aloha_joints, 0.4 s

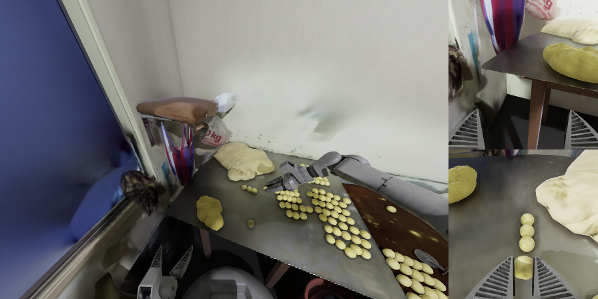R joints -29 -67 -31 -97 28 -27 57, 535 -222 74, 26 60 -76, 92 -40 0, 27. L joints 120 0 -1 -120 -1 -16 -2, 274 228 -1, 91 -2 -42, -1 -100 1, 119. Base. Camera 52 26 647, 84 0 -54, 0 -100 0
[2.100, 0.004, -0.011, -2.095, -0.019, -0.274, -0.029, 0.99, -0.501, -1.166, -0.533, -1.696, 0.493, -0.469, 0.987, 0.22, 0.000, 0.000, 0.000]

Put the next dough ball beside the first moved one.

[2.100, 0.004, -0.011, -2.095, -0.019, -0.274, -0.029, 0.99, -0.506, -1.165, -0.525, -1.693, 0.502, -0.465, 0.986, 0.21, 0.000, 0.000, 0.000]
